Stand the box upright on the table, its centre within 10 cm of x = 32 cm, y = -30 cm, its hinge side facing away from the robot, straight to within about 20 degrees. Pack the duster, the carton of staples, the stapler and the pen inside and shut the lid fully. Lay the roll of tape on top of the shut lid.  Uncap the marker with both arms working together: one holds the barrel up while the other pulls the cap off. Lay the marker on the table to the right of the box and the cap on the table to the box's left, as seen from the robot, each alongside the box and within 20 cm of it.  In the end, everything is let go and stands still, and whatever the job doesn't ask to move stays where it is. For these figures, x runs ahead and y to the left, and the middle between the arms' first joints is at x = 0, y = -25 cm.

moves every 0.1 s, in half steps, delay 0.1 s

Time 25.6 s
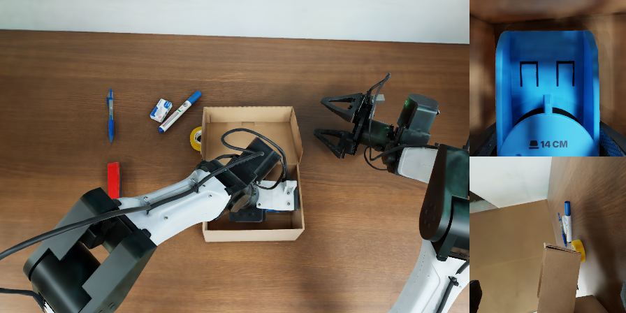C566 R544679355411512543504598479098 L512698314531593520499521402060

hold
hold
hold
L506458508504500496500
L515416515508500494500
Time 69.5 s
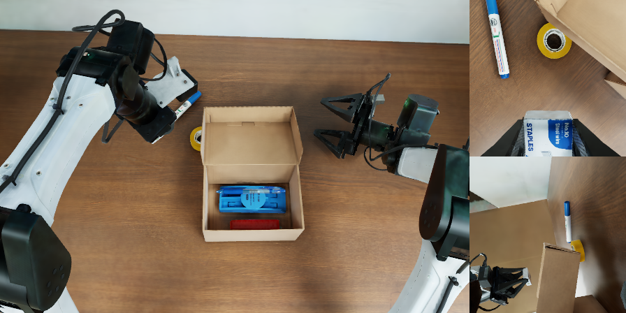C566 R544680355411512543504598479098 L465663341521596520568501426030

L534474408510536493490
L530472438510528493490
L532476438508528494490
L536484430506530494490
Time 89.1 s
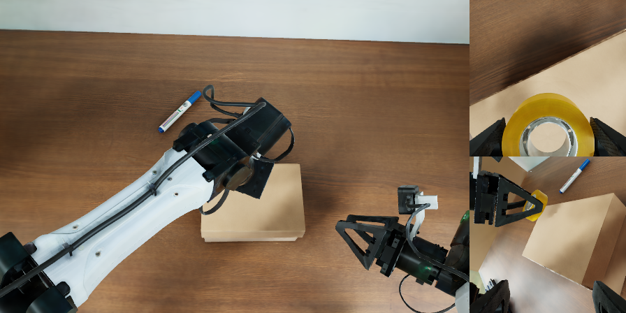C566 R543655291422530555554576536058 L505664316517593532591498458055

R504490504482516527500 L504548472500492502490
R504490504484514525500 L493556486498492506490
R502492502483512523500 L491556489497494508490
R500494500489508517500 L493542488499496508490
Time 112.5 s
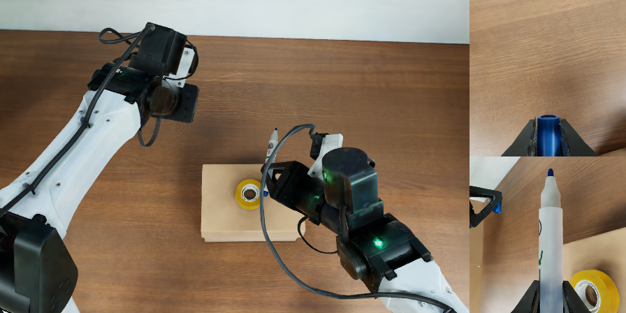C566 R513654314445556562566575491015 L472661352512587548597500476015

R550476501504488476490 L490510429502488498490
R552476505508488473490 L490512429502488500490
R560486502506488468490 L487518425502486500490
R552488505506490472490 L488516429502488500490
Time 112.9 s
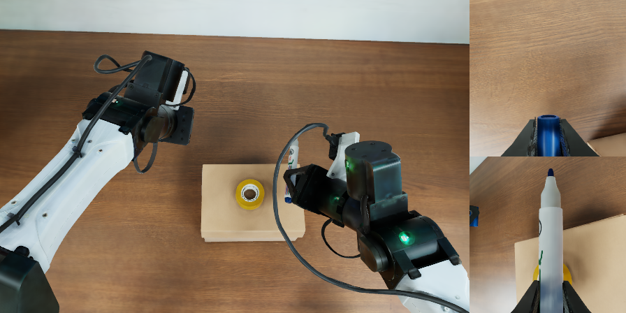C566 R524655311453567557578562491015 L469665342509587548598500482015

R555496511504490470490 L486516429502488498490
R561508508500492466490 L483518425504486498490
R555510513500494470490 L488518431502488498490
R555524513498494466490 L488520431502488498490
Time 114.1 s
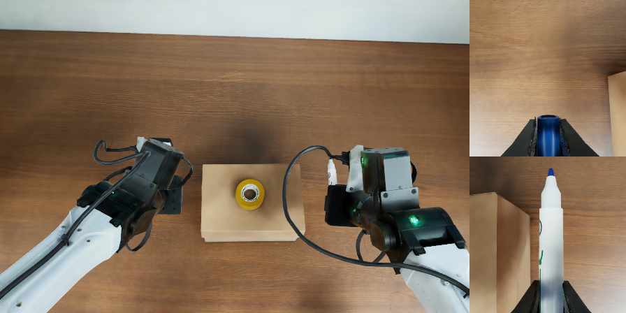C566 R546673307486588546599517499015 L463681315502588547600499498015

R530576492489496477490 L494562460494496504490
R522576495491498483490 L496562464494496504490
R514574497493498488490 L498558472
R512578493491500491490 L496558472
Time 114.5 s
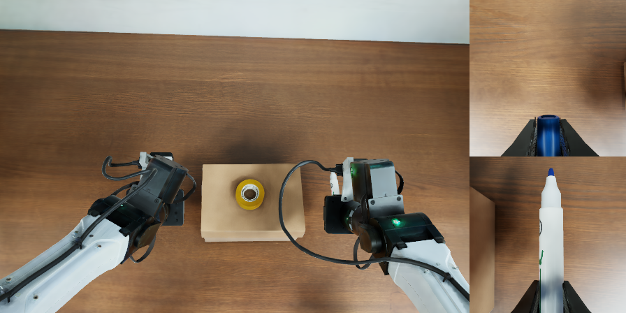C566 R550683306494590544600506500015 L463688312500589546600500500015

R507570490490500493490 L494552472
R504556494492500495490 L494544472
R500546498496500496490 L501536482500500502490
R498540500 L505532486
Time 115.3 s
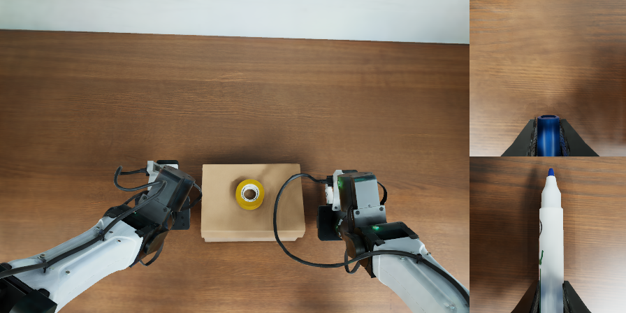C566 R551697306498590544600501502015 L465698313501588548600498501015

R500528498 L501522484
R500522496 L497520478
R500516498 L492518474496500504490
R498514498 L492516474
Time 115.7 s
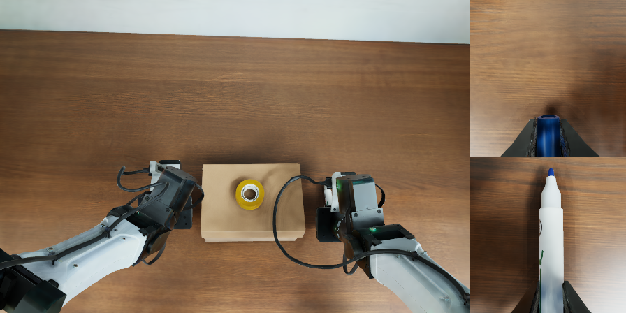C566 R551699306498590544600501502015 L466699314501588548600498501015

R498514498 L495514476
R498514498 L495514476
R500510498 L495514476
R500506500 L495514476
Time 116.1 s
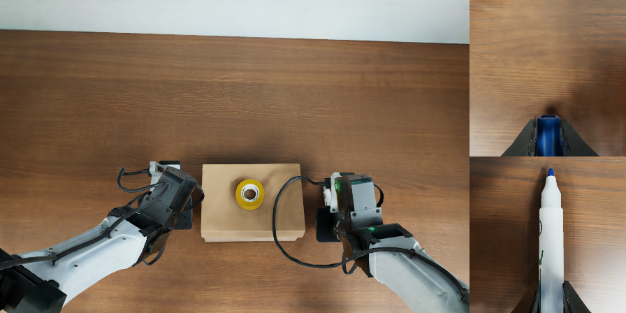C566 R551700306498590543600501502015 L466699313501588548600498501015

R500504500 L495510484
R500504498 L495506490
R500504498 L495506490
R500504498 L495506490
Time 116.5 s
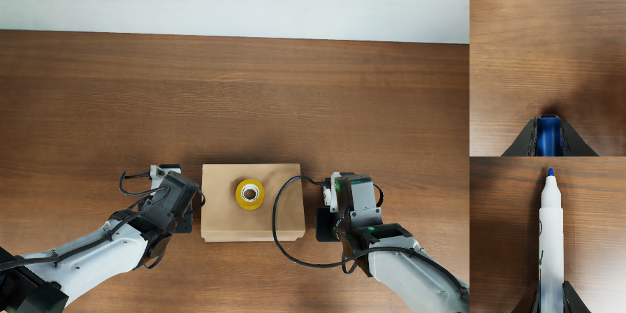C566 R551700306498590543600501501015 L466700312500588548600499501015

R500504498 L497504490
R500504498 L498504492
R500504498500500500526 L500504494496502500525
R500504498500500500526 L500504494498502500525
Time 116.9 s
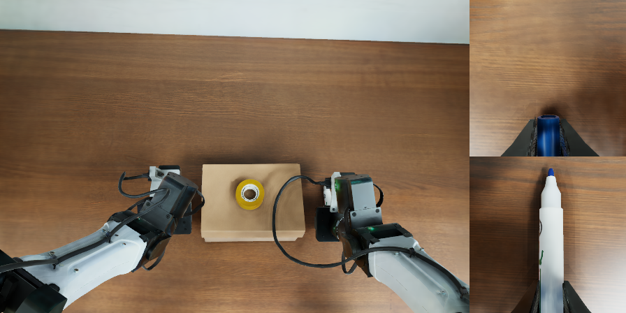C566 R551700306499590543600501501018 L465700311500588548600499501018

R500504496498500500518 L500504496498502500519
R500504496 L500504498
R500504496
R500504496
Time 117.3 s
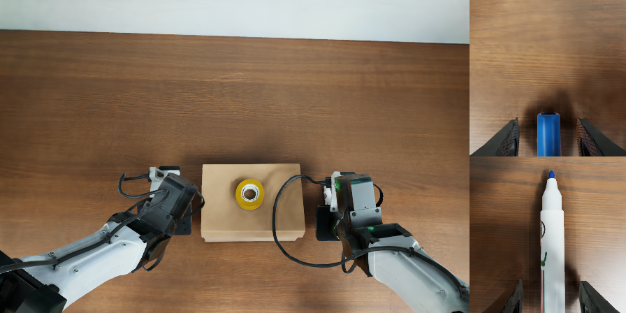C566 R551700307499590544600501500040 L465701311500588548600499501039

R498464504504500502500 L506464506504500496500
R495426512510500501500 L513424513508500494500
R499396512514498503500 L513396511511500491500
R501372524522500505500 L520370525519500487500
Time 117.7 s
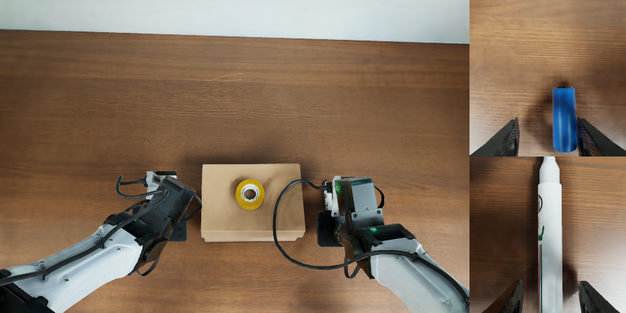C566 R551698302499592538600500500040 L462699306497591542600503501039

R516368507522500503500 L509360515523500485500
R529374488518498503500 L496362500521500487500
R543374477518498501500 L483364487521500487500
R544374473520496501500 L477364485521500487500
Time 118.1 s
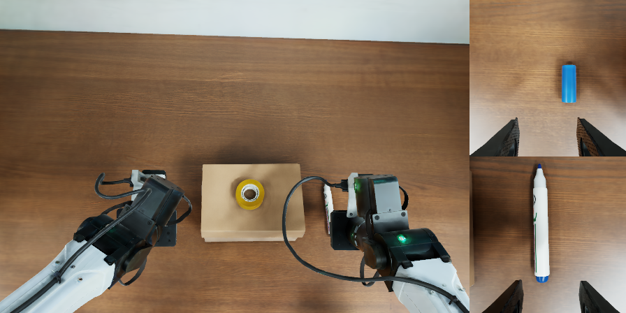C566 R555683297500592540600500499040 L459684300498590543600502500039

R531402484518494501500 L486392497519500489500
R518432497514492501500 L495422510517500491500
R508458501508492501500 L499446514512500495500
R506464500508492501500 L499452514510500495500
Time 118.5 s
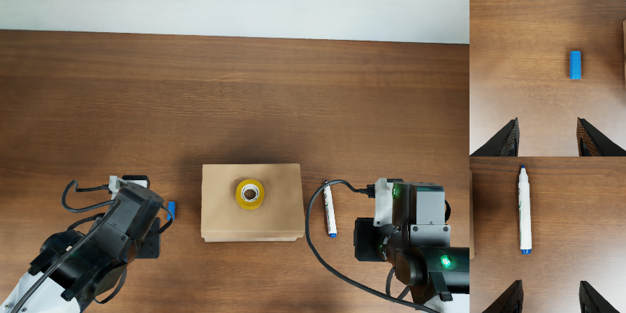C566 R560673292500591541600500498040 L455674295499590544600501500039

R508462501510494501500 L499450518514500493500
R508460503510496499500 L501448518514500493500
R508458505510496499500 L499450516514500495500
R507460510512496501500 L503452522514500493500
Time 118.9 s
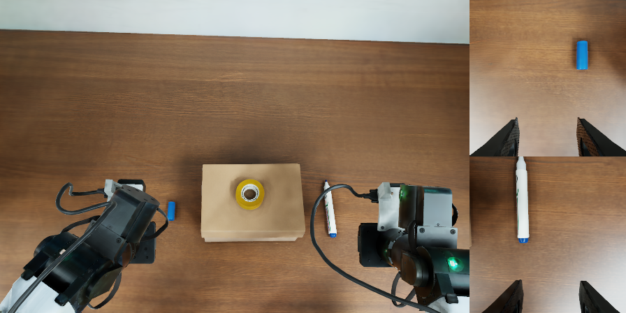C566 R561672289500593538600500499040 L453674292498591541600502500039

R505464512514496501500 L508452526516500493500
R501466514514496501500 L508454528516500493500
R501466514514498501500 L510454527516500493500
R501468514512498501500 L510454527516500493500
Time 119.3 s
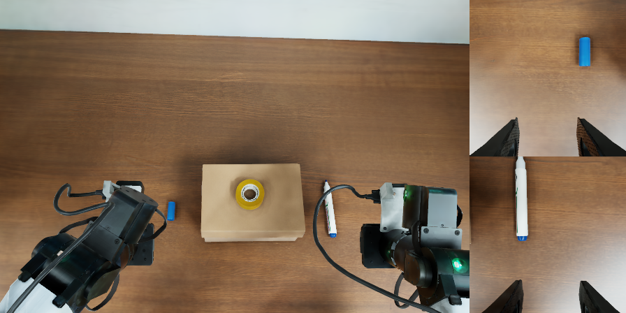C566 R561672289500593538600500500040 L453673292497591541600503500039

R501468514512498501500 L510454527516500493500
R501472510510498499500 L505462524514500493500
R500484506506498500500 L503478514508500498500
R500492502 L502490508
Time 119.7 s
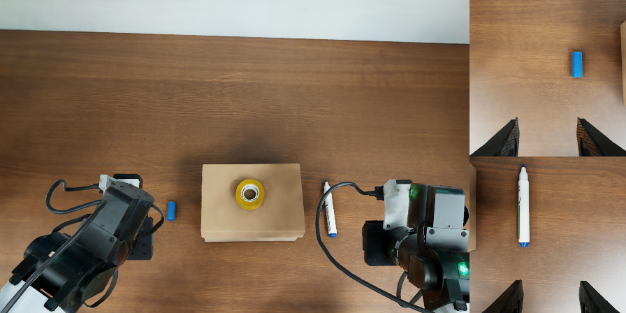C566 R561668290499591542600501501040 L454669294500589546600500500039

L502496506
L502498504
hold
hold
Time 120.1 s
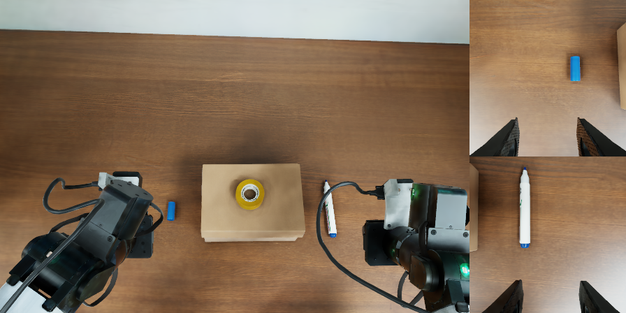C566 R561668290499590543600501501040 L454668295500588547600500500039

hold
hold
hold
hold
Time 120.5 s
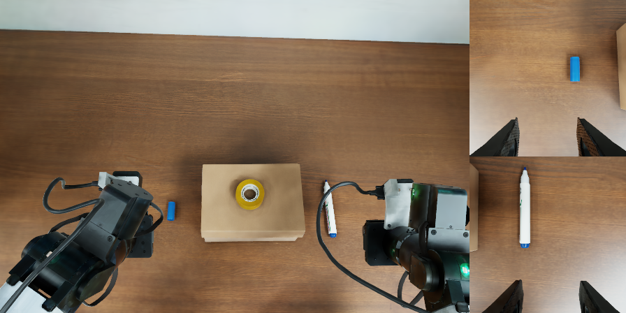C566 R561667290499590543600501501040 L454668295500588547600500500039

hold
hold
hold
hold
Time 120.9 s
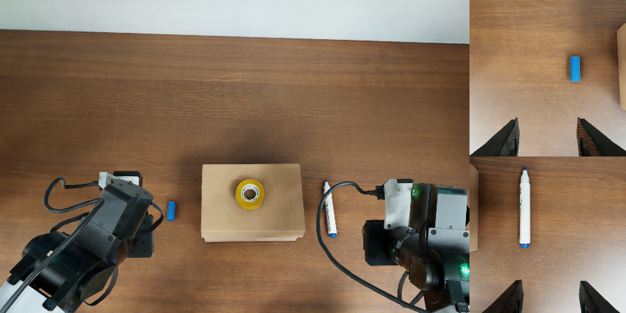C566 R561667290499590543600501501040 L454668295500588547600500500039

hold
hold
hold
hold
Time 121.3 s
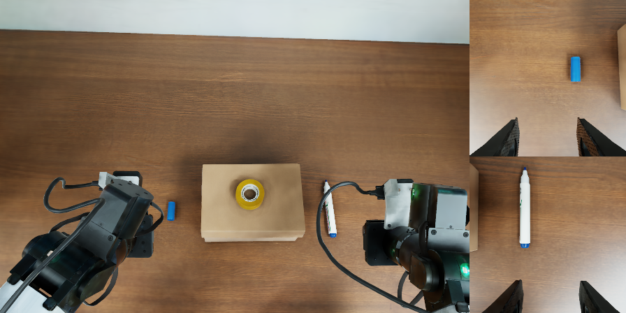C566 R561667290499590543600501501040 L454668295500588547600500500039

done
